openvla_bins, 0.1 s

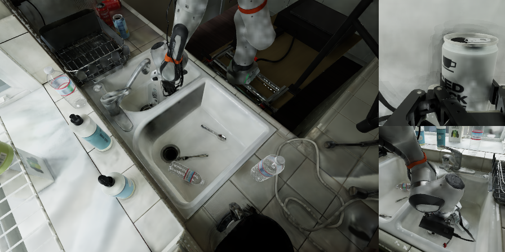R -96 -172 1098, 16 61 78, 71 48 -52, 50. Camera 723, 0 -46 -89

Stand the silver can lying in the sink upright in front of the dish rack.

127 124 122 128 128 128 146
